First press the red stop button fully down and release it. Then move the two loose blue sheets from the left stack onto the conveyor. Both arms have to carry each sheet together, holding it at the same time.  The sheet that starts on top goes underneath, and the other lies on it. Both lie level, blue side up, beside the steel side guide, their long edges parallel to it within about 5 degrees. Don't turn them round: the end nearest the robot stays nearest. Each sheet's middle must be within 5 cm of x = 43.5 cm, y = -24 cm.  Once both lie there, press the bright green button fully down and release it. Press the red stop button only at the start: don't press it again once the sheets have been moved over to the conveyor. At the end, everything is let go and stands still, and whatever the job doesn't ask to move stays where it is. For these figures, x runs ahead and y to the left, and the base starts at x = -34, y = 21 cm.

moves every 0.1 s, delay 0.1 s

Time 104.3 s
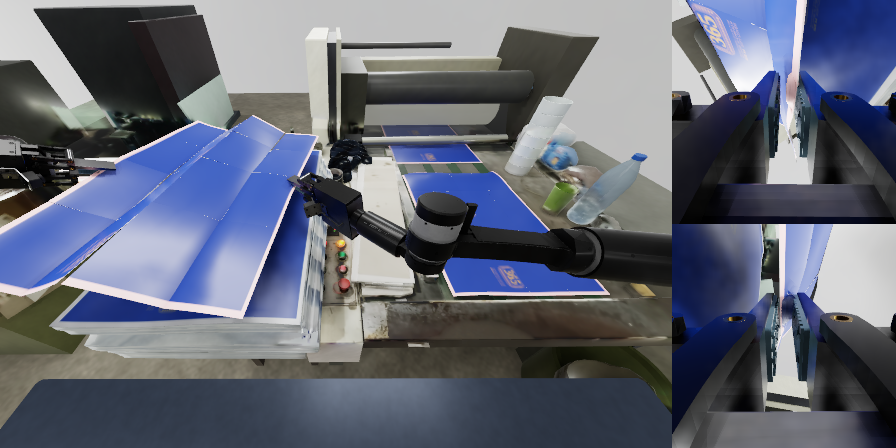C545 R474582370434512574484401502009 L367575374568542560444583505009 E500545

hold
R502500499 L497500500
R505500499 L495500501
R506500500 L494500501
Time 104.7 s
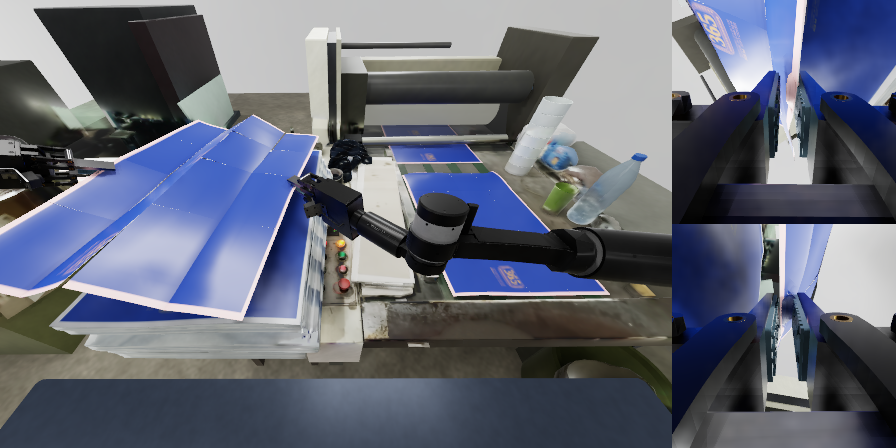C545 R474582370434512574484401502009 L366575374568542560444583505009 E500545

R504500500 L497500501
R503500500 L497500500
R504500500 L496500500
R503500500 L497500500
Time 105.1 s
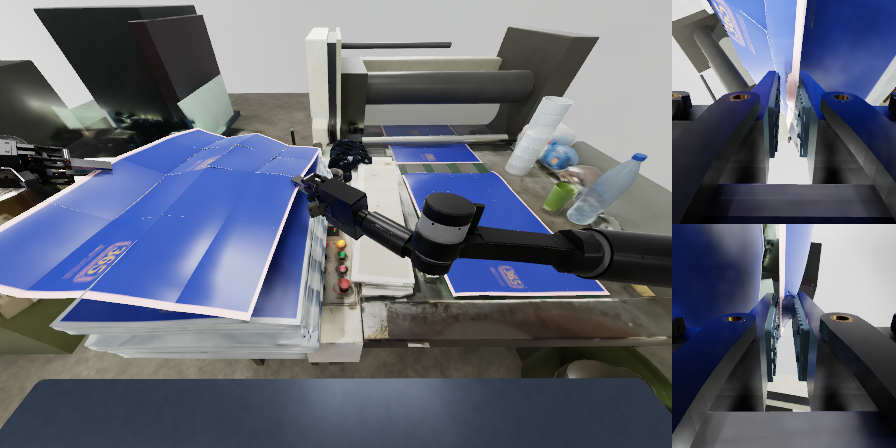C545 R476582370434512574484401502009 L364575374568542560444583505009 E500545

hold
hold
R499500500 L501500501
R498500500 L502500500
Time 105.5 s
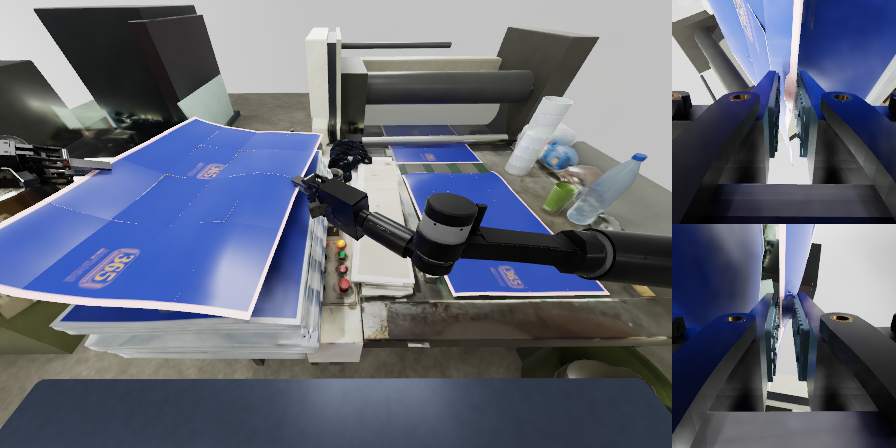C545 R476582369434512574484401502009 L364575374568542560444583505009 E500545

R497500500 L503500500
R497500500 L503500500
R497500500 L503500500
R497501500 L502501500
